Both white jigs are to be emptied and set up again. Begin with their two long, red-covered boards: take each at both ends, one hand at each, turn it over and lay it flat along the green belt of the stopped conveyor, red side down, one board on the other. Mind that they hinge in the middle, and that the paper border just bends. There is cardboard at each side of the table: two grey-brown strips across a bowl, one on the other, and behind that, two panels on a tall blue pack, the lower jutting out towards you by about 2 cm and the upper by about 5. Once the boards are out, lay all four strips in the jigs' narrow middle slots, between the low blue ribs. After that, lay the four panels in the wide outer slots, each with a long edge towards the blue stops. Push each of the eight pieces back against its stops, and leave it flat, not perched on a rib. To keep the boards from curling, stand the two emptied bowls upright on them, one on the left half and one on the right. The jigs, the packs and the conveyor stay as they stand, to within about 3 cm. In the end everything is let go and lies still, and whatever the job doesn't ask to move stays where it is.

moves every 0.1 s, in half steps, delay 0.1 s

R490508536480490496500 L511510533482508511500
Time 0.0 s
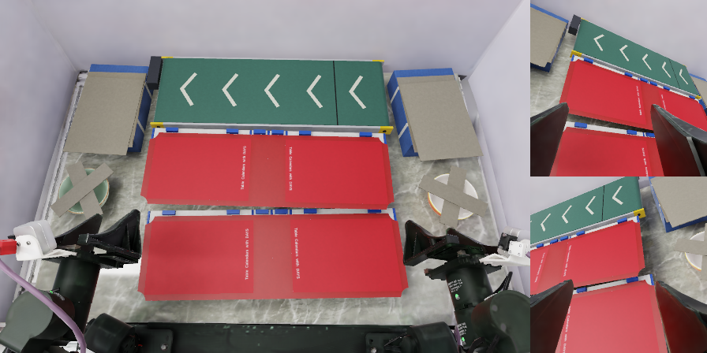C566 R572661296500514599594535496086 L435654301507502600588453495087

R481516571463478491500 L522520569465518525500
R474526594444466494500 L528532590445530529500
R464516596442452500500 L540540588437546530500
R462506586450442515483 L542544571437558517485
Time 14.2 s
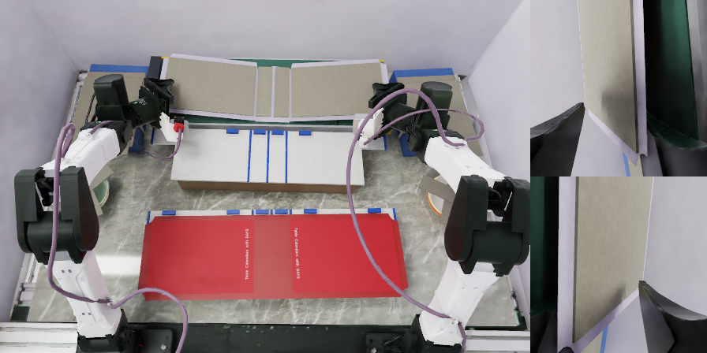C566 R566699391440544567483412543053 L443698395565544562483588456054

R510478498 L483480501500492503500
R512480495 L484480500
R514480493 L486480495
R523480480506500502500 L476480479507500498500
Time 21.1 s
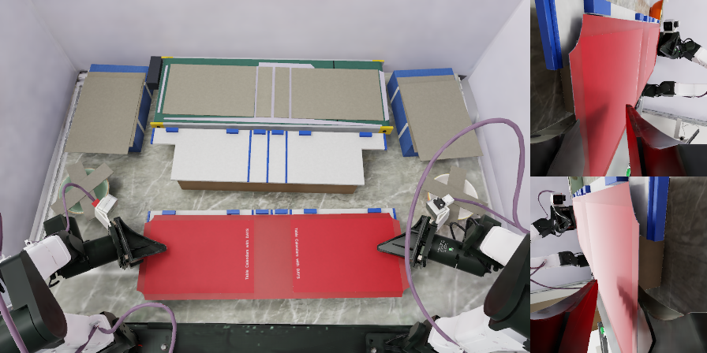C566 R564710300416530544533594497034 L443710301585531543532405505034

R497446513508504518483 L503446508507498482483
R499460513508502512490 L501460508505498488489
R504472514509502505493 L498472509505498494492
R507478514507502501500 L499478507505500497500
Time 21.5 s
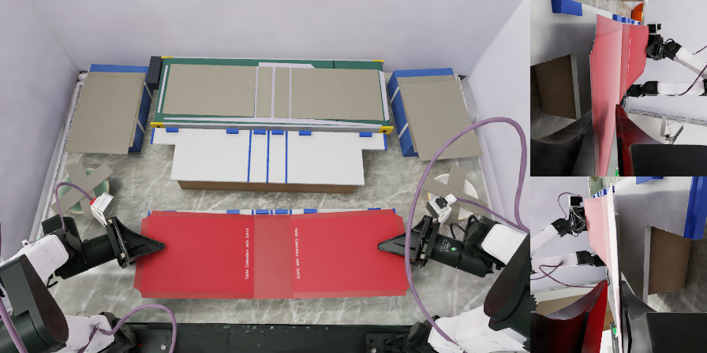C566 R562705300414523545524597497016 L444705301586524544524403505016

R507482514507502501500 L498480509507500498500
R507482514507500501500 L496482507
R507484514507500498500 L496484507506500500500
R505488510507500498485 L498490506504500501486
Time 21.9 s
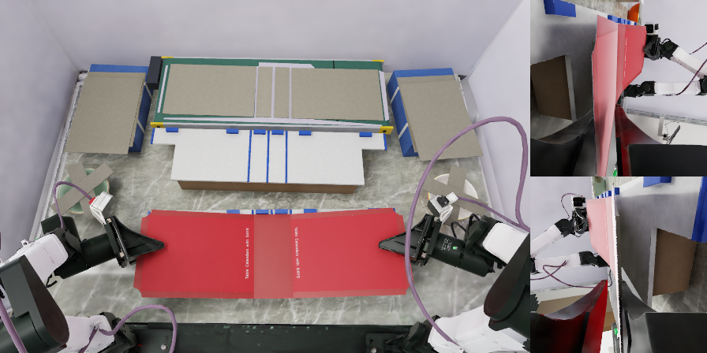C566 R563704301414521546523597498016 L444704302587522545523403504015

R502496504503500500485 L499496504504500501486
R500498500501500498492 L499500502503500500492
hold
hold
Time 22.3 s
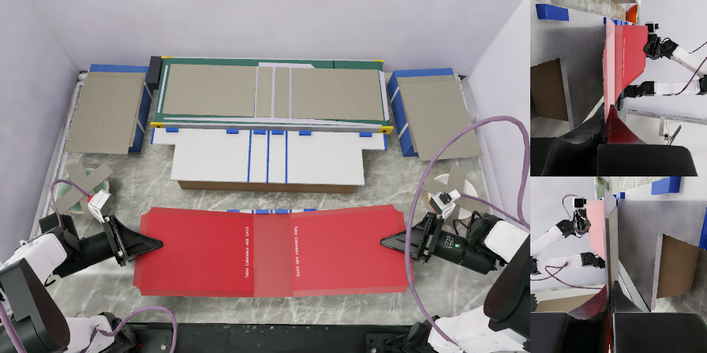C566 R563702302414520546523597500002 L444702302587521545523403502002

R502504501
R500506500
R500506500
R498486499505498497499 L502484501505500504499
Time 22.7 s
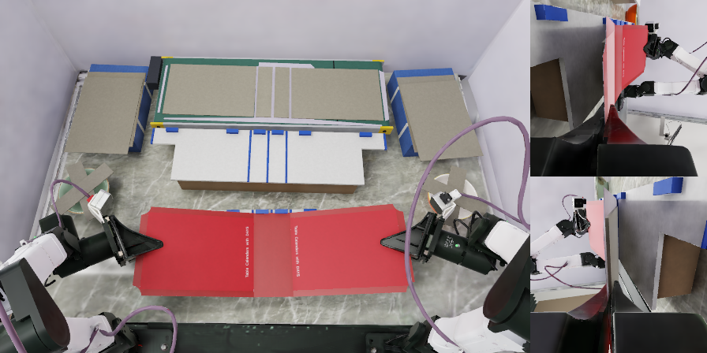C566 R563702302414520547523597500002 L444702302587521545523403502002

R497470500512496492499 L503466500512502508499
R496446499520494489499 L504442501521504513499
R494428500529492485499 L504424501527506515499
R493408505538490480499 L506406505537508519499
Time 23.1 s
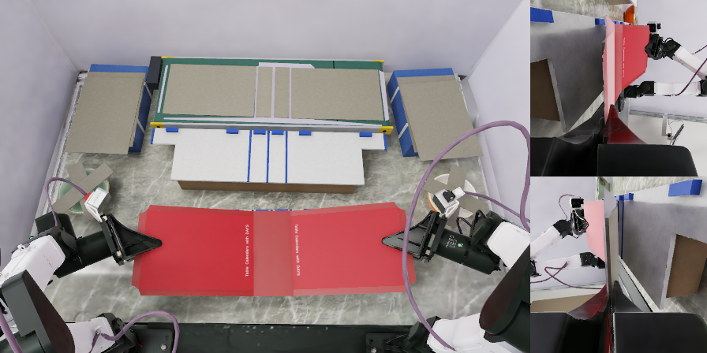C566 R563697302414520547525597505002 L444697302586520546524403497002

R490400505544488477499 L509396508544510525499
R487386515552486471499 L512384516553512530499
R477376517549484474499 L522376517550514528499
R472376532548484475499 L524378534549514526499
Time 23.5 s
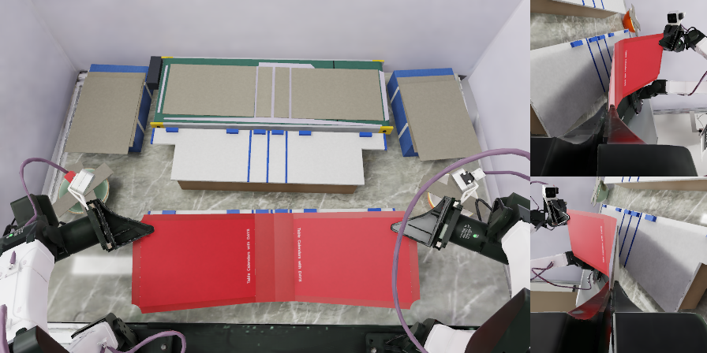C566 R563681305415519549539586533002 L444680305586519548537412469002

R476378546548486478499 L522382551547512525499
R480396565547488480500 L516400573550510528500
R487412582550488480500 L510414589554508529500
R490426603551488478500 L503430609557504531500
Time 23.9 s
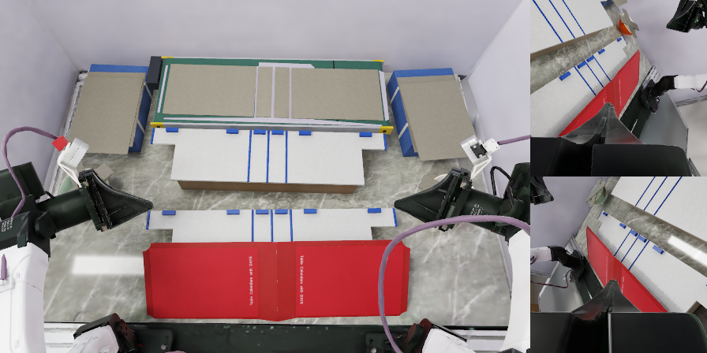C566 R560662311414518548546567558000 L448661311588516544541428443000

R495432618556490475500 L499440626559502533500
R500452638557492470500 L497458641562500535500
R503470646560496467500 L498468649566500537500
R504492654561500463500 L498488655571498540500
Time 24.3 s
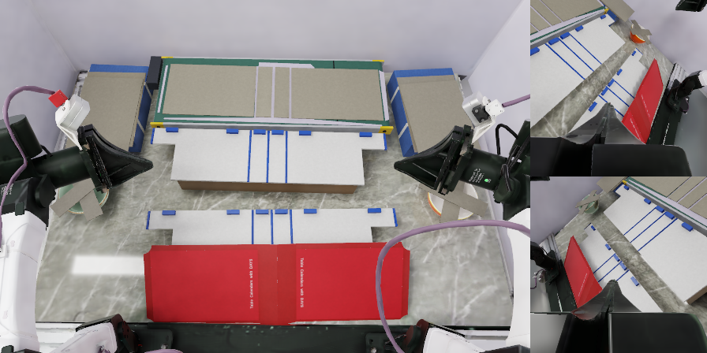C566 R558652325412514545547543577000 L449652327590515541543451425000

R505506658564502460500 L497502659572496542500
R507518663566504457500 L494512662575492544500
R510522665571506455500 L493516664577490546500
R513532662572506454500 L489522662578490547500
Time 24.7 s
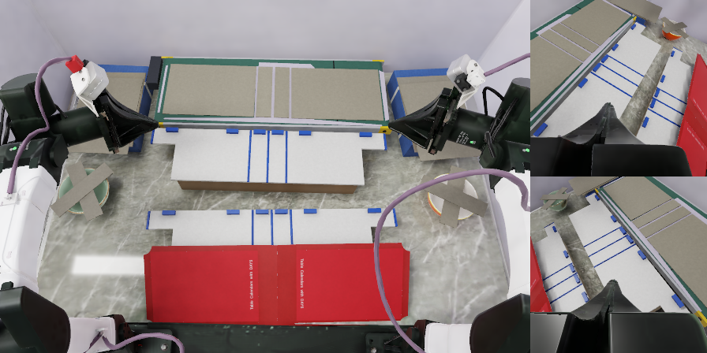C566 R558652345413515547549514586000 L450653348589517542545481413000

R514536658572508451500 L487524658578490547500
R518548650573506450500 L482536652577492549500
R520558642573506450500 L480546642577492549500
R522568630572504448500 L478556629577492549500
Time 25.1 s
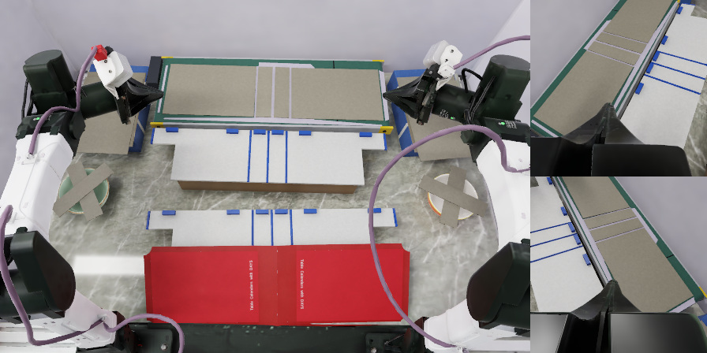C566 R559659365416518552548479585000 L449660368586519547544517412000

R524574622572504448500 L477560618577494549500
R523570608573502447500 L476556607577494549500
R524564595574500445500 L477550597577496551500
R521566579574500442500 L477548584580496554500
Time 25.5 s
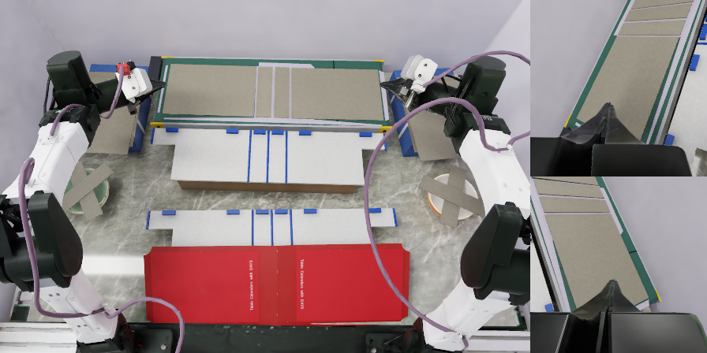C566 R563671380420520556539447575000 L445673383584521551536549420000

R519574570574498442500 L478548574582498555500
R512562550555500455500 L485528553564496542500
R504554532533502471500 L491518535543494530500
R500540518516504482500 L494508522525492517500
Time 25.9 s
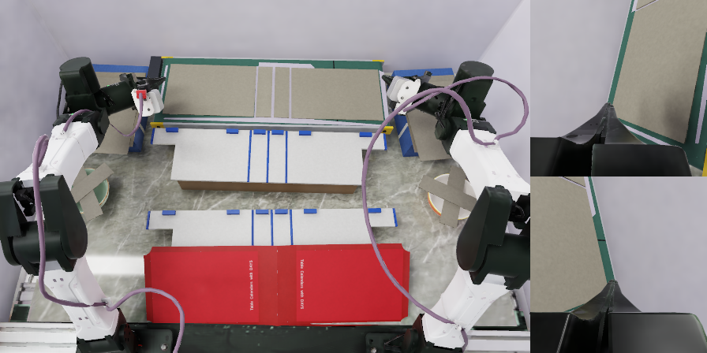C566 R566677388423520560522420555000 L443680391581522554520577439000

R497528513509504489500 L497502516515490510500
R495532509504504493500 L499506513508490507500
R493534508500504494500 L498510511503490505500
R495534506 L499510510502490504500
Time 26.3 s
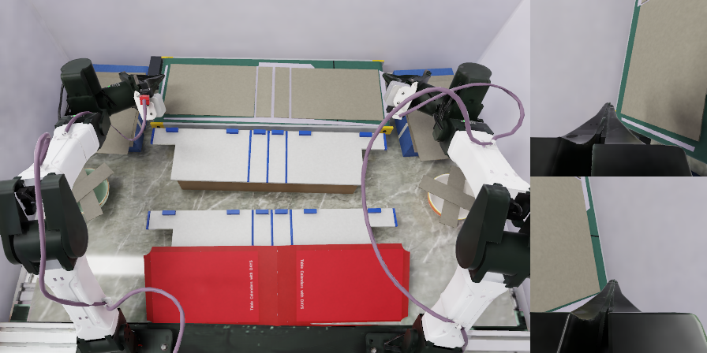C566 R567677389424519562518415550000 L442679392580521556517582446000

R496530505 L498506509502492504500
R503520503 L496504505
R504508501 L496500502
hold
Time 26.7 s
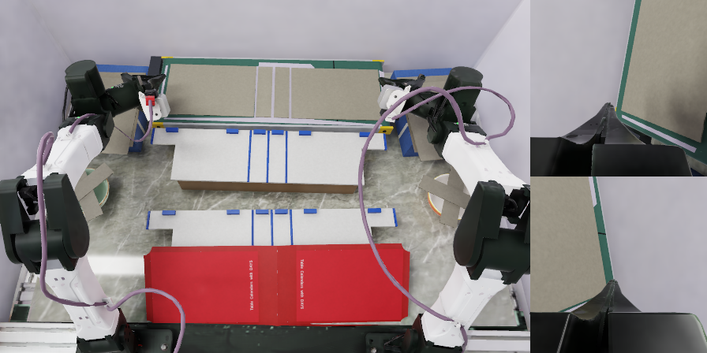C566 R566681390425522562518416551000 L442680393577522559517583447000

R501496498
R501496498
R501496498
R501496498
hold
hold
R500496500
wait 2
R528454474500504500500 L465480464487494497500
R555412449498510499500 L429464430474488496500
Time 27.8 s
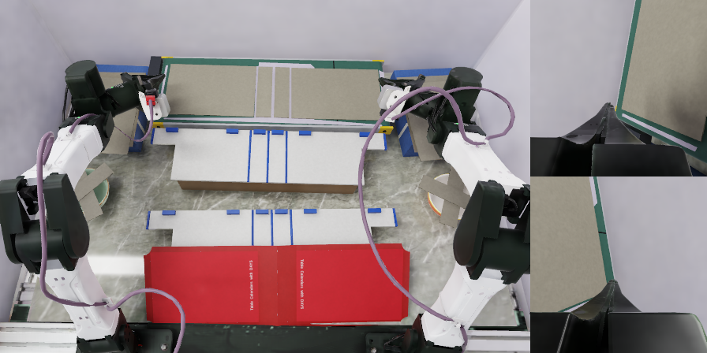C566 R566681390425522562518416551000 L442681393577522560517583447000

R582390415489518498500 L402478391456480496500
R606374388484526497500 L383484369446472495500
R610416365470532501514 L399524354436472492514
R605480352451536505508 L423574345421474487510
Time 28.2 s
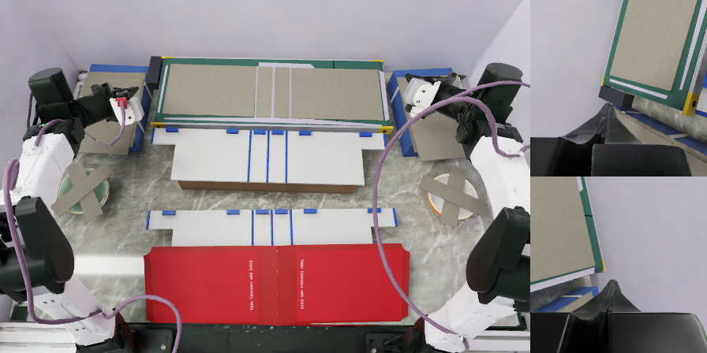C566 R578665380432524569522416550000 L427677380570532564525573436000

R591560346431536512514 L442608338412476482516
R581608345418536518500 L453618332411476481506
R563636343411534523512 L468608324412476479511
R547640339410530525508 L475594319413478478507
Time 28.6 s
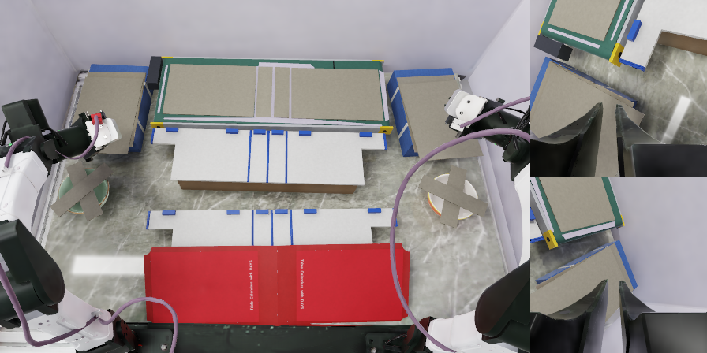C566 R594667360443539573536432564015 L417691358566550557540541418018

R527636335410526528511 L493582316413480475510
R515630330413524530507 L504576313413482472506
R497624327412520534509 L522568307411486468509
R484618327413516539506 L533556306412488464505
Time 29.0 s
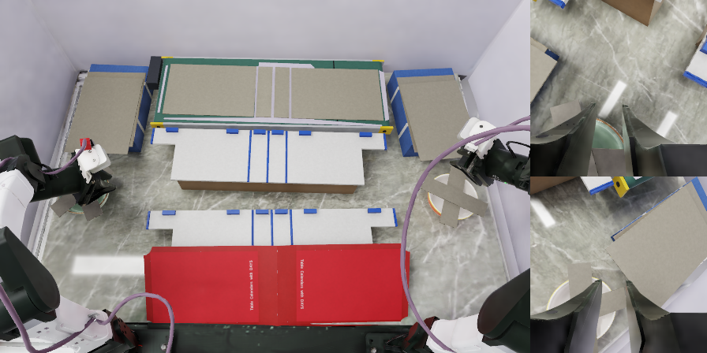C566 R601686339447559561554468578028 L413704334567562542552502415029

R468604332412512543508 L545538314414490459506
R459600334413510549500 L553526318415492455500
R446590336413506554500 L563512327414496449500
R438574337415504558500 L569506332414498444500
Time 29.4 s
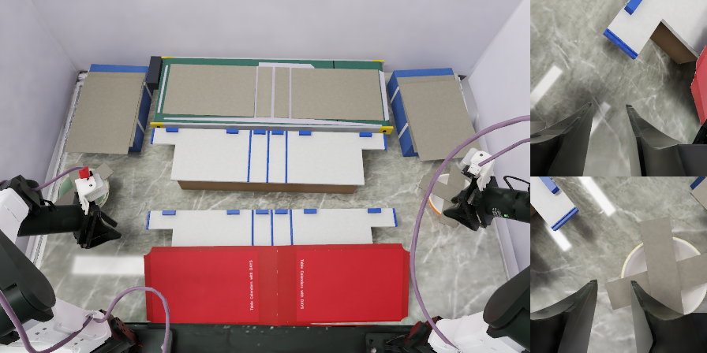C566 R599702317439568541562508578036 L418712309575562524555462426035

R431552345418500561500 L570502349421502439500
R426534353421498566500 L567496365429504438500
R426520366427492569500 L553494403450508451500
R426510375431490573500 L539494433468508461500
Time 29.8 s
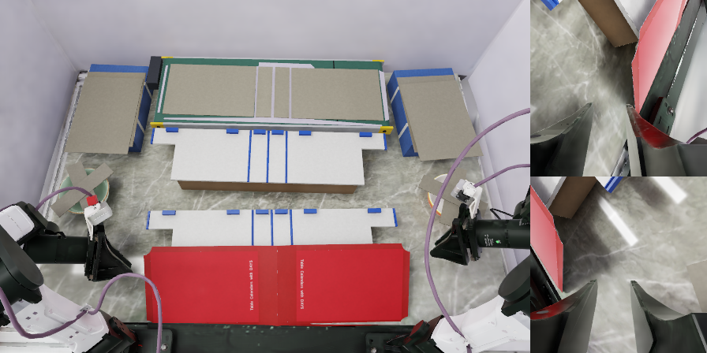C566 R592713298423560519556551565036 L426716289589545507541426447036

R438502401446488565500 L523488462481508476500
R449496424461488554500 L514484475488506484500
R467482450478490537500 L510478479488504487500
R478472468486492525500 L509478481489504488500
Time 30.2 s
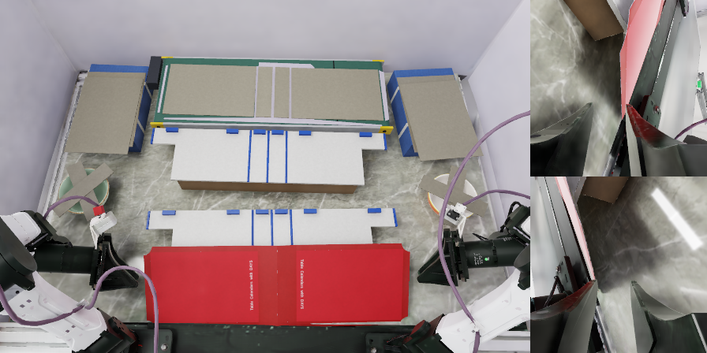C566 R585719286409541504537577552036 L429718285593538502534420450036

R484466476489496519500 L509478481486504488500
R486466477488496516500 L509476481486504488500
R486466477487498515500 L510478482486502488500
R486468477486498517500 L506480487489502491500
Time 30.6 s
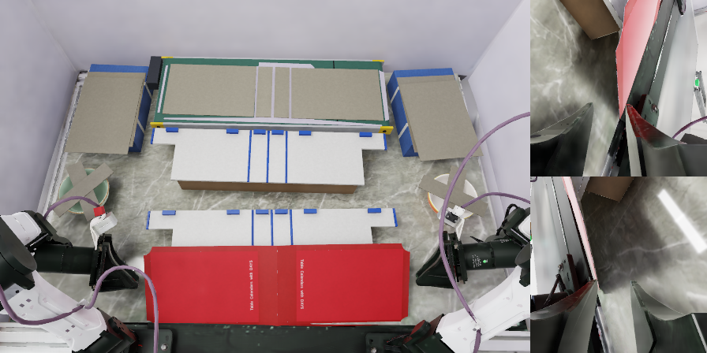C566 R585719285408538503534578553036 L430717284593536501532419451036

R486468480487498515500 L505486491492500493500
R488474484488498514500 L502490494495500496500
R489478488491498511500 L501496498
R492486491493500508500
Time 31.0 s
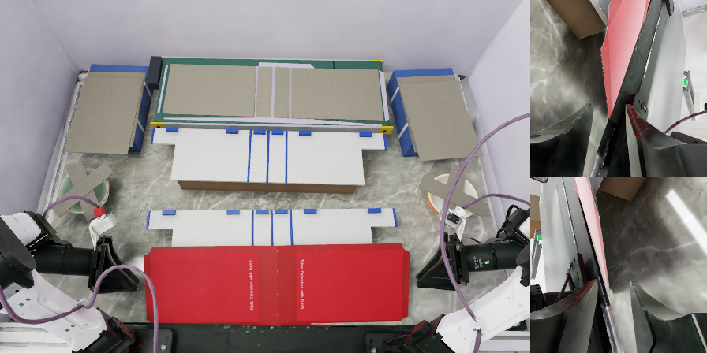C566 R584717283406534501530581550036 L430715283594533499529416454036

R494492495496500505500
R498496499
hold
hold
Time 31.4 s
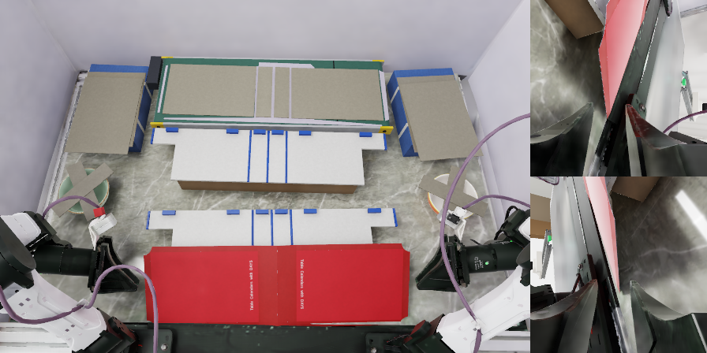C566 R583715282405531500527583548036 L430715282595532499528416455036

R503504503
R503504503
R503504503
R503504503
R503504503
R503504503
R503504503
R482506506502500501500 L516506503503500497500
R462510507503500505500 L533508505502500494500
R444512510503500508500 L549510508504500490500
R430512511504500511500 L560512510505498488500
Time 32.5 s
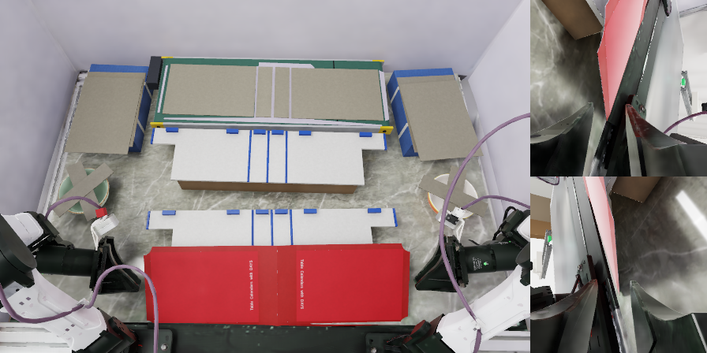C566 R581715282405530499526584548036 L432715282595531497527415455036

R427510514506502511500 L563510515506496490500
R427510516506504511500 L564510518508492488500
R443508517508506509500 L550506519507492492500
R459506517508506507500 L535504520505490494500
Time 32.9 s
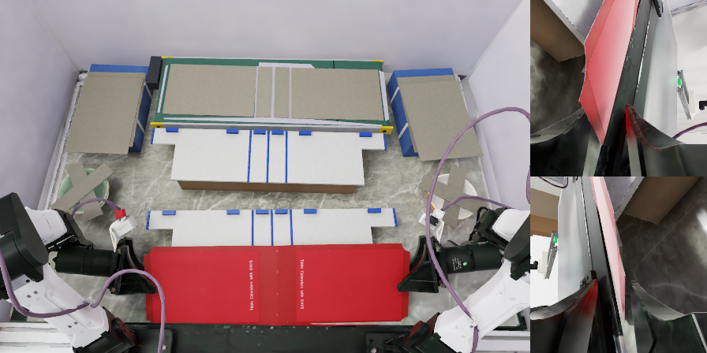C566 R571716282403525496520585549036 L442716281596526494520414453036

R475502513506508505500 L520500517504490495500
R484498510505506504500 L511498512504492495500
R486488501502502507500 L509488502502494494500
R487480494502500510500 L510480495502498491500
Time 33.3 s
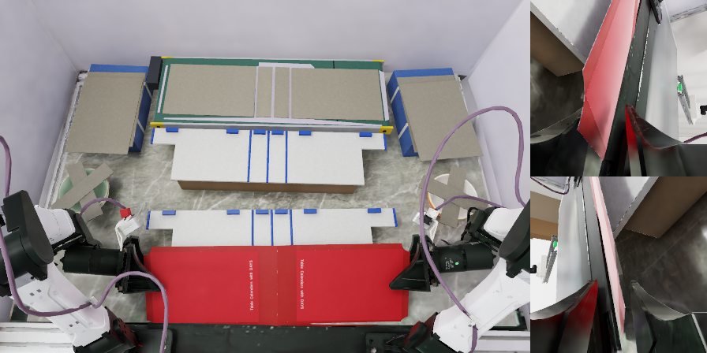C566 R568717283403524498520584550036 L444717283597524497520414452036

R486472488502498513492 L511472491502500489493
R483464483500496516492 L511464488502502486493
R485468484498498514483 L511466488499500486484
R488472487496498510489 L508472491499500489488
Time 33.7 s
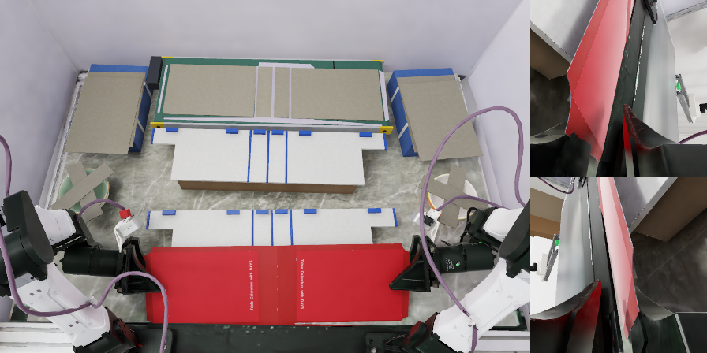C566 R567715282402520497516584552027 L445715282598521496516415450028

R489480491496498507485 L507478492497498492484
R491482492495498506492 L507482495495498493492
R491484492496500505494 L507486495497498495495
R492486493496500505500 L505486497495498496500
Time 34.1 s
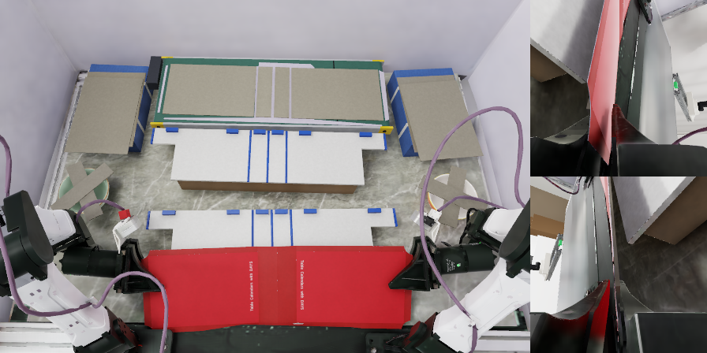C566 R567713281402518497514584553011 L445713281598519495514415449011

R492488493 L505488497495498496500
R492488493 L504488498495498496500
R492488493496500505489 L503492500497498497490
R495492496497500503489 L502494501498498499490
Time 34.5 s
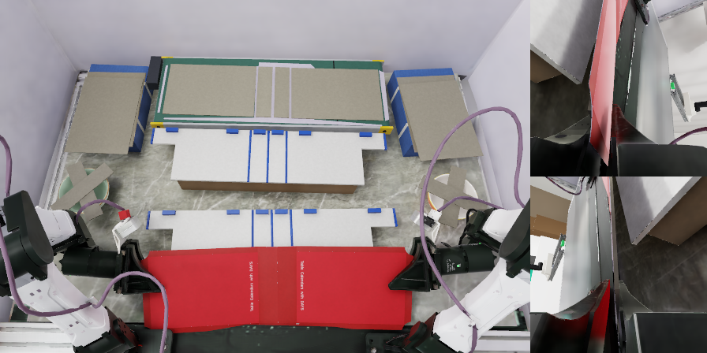C566 R567713281401517497513585552008 L446712280598518495513414450008

R497494500499500502495 L502496501498498499495
L500494500
L501494498
L501494498
